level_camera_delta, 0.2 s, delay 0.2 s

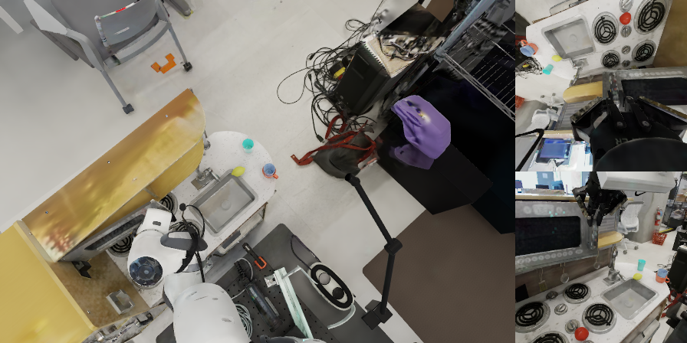R -317 1049 146, -23 86 45, -87 2 -49, 23. Camera 1478, 0 96 27, 100 0 0

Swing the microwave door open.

R528503385497540501477
